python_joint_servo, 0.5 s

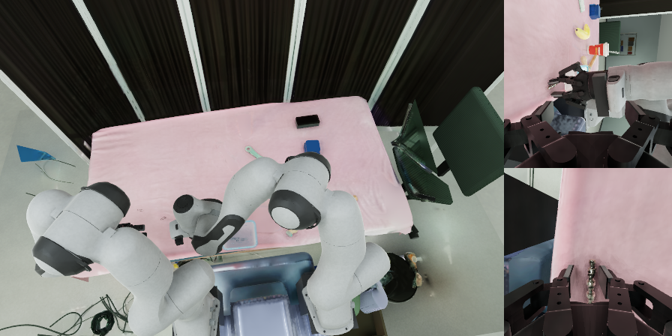R joints 23 30 36 -129 -22 147 -69, 232 212 21, -12 -2 -99, 98 16 -12, 30. L joints 32 21 28 -132 -38 75 36, 256 403 166, 5 -97 -25, 0 -25 97, 85. Camera -114 18 1243, 48 -3 -88, -11 -99 -2
right.servo_j([0.405, 0.527, 0.627, -2.250, -0.390, 2.572, -1.197])
right.gripper.move(0.030)
left.servo_j([0.552, 0.371, 0.489, -2.298, -0.656, 1.305, 0.633])
left.gripper.move(0.085)

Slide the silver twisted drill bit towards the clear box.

right.servo_j([0.374, 0.477, 0.665, -2.261, -0.352, 2.539, -1.225])
